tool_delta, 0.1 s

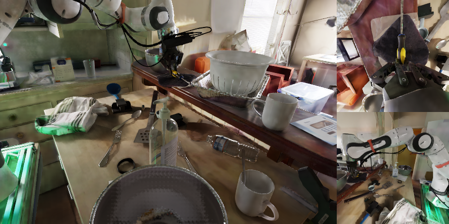R 33 278 995, 19 98 8, -89 21 -41, 25. Camera 477, 1 46 89, 100 -3 0

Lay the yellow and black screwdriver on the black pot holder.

R498498507502499500475
